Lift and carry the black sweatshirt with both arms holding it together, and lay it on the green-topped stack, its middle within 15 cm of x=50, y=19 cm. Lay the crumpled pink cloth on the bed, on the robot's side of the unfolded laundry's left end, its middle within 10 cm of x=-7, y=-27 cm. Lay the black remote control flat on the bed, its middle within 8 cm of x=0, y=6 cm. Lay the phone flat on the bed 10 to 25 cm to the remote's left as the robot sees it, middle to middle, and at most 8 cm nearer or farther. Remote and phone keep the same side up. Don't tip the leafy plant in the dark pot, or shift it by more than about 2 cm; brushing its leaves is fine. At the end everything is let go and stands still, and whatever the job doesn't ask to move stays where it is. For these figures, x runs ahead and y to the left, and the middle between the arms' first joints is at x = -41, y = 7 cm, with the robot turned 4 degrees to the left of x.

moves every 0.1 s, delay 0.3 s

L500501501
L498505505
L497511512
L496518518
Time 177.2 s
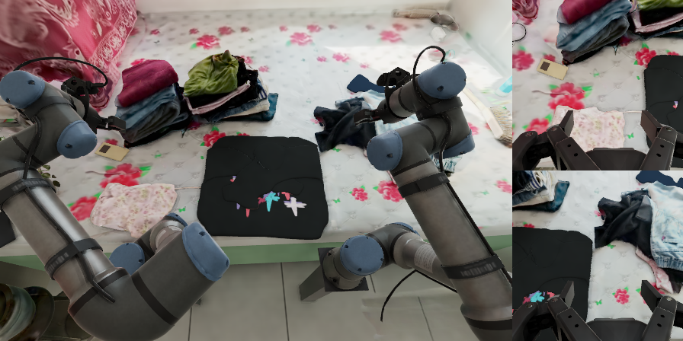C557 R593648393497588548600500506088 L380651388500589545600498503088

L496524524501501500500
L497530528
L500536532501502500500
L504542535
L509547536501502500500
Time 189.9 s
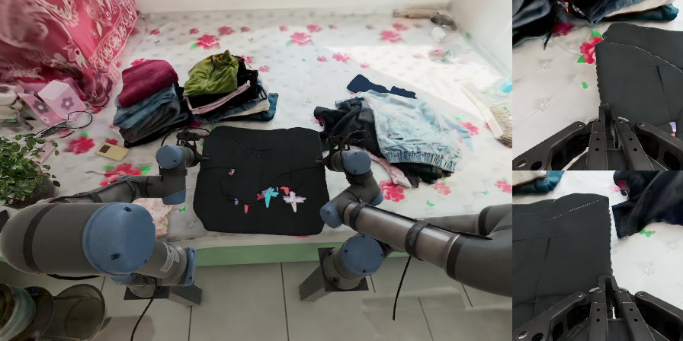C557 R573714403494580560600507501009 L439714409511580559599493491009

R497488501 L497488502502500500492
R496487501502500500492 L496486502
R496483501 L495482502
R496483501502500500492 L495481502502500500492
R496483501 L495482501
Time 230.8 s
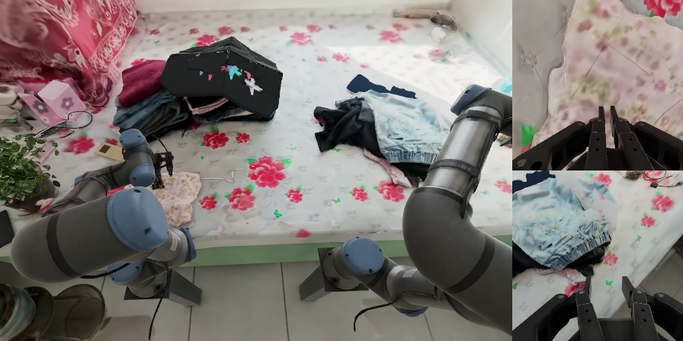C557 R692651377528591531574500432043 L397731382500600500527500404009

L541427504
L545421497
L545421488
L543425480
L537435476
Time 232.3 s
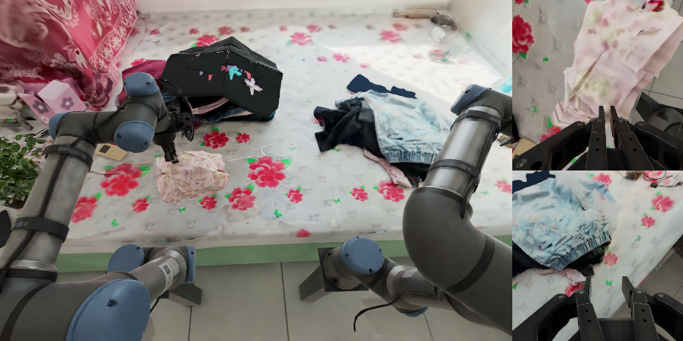C557 R692651377528591531574500432043 L428674375500600500527500404009

hold
hold
hold
hold
hold
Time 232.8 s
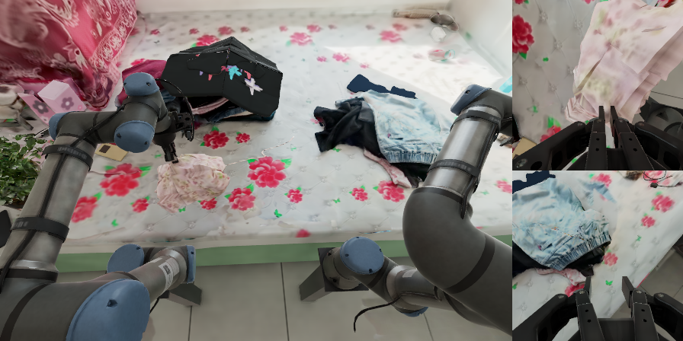C557 R692651377528591531574500432043 L428674375500600500527500404009

hold
hold
hold
hold
hold
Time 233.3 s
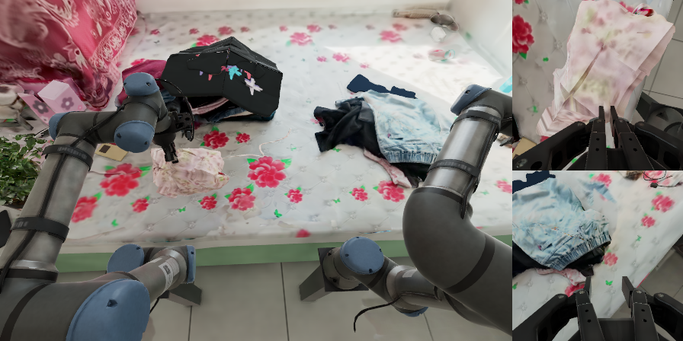C557 R692651377528591531574500432043 L428674375500600500527500404009

hold
hold
hold
hold
hold
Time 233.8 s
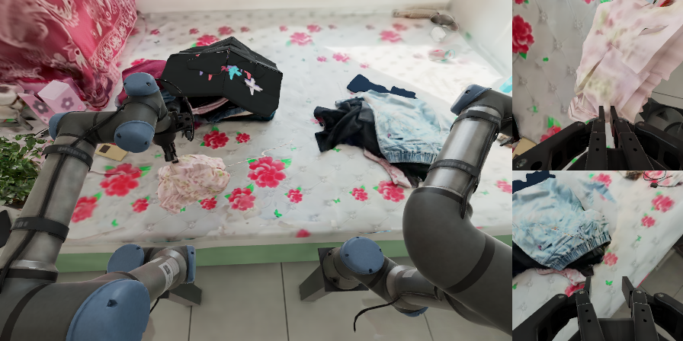C557 R692651377528591531574500432043 L428674375500600500527500404009

hold
hold
hold
hold
hold
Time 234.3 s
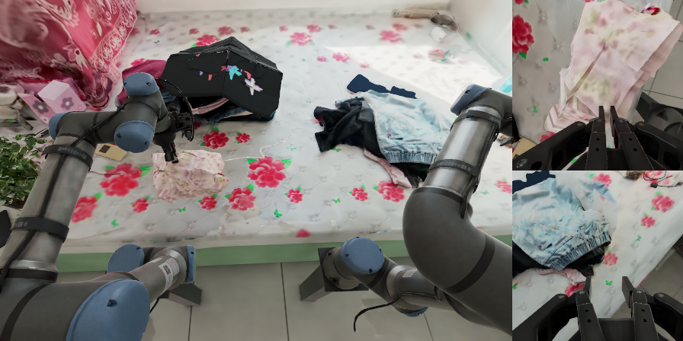C557 R692651377528591531574500432043 L428674375500600500527500404009

hold
hold
hold
hold
hold
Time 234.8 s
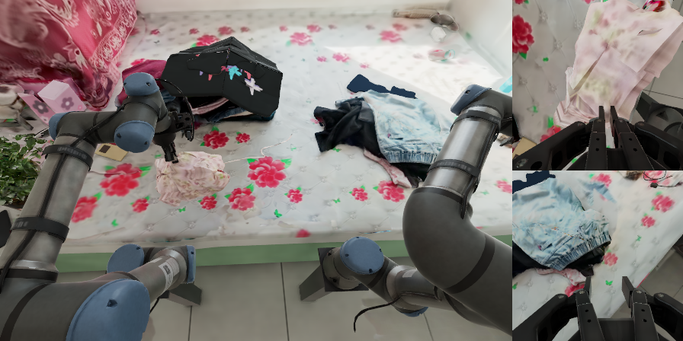C557 R692651377528591531574500432043 L428674375500600500527500404009

L503498503500501500492
L511493512500505500492
L524487525500510500492
L539482538500516500492
L555481547499520500492
L574483553499524500492
L593488554499527500492
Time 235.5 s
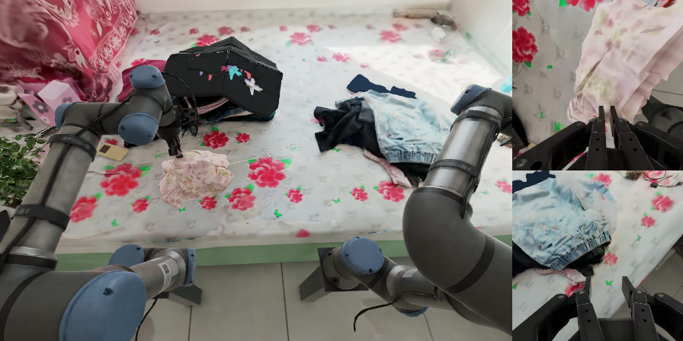C557 R692651377528591531574500432043 L436670382500600500517500401009

L612496550500529500492
L629505541500531500492
L643516527500531500492
L651526510500531500492
L598521500500520500492
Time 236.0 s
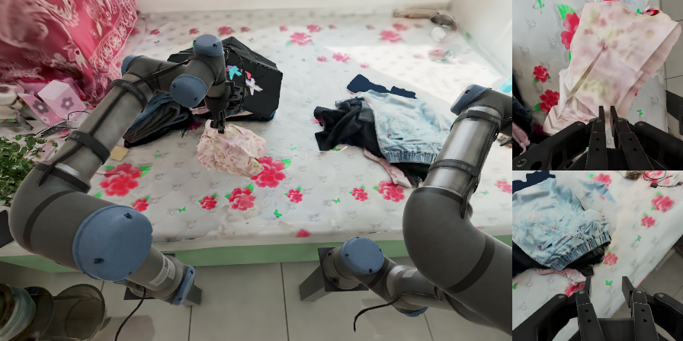C557 R692651377528591531574500432043 L481665404500600500474500403009

L596526488500519500492
L605532477500520500492
L637545460499526500492
L617546453499523501492
L595542452499520501492
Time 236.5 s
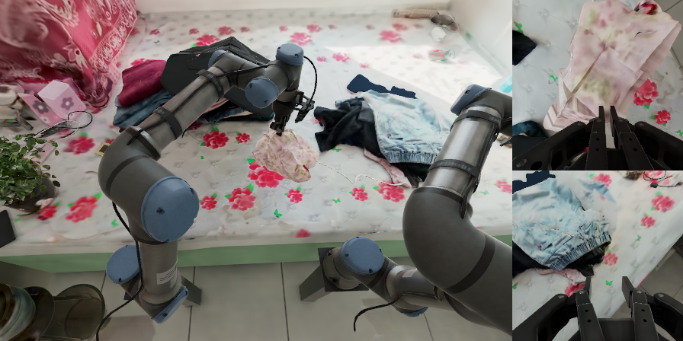C557 R692651377528591531574500432043 L542678399500600500436500423009

L570534459500515500492
L541522473500509500492
L518511488500503500492
L505504497
L500502500
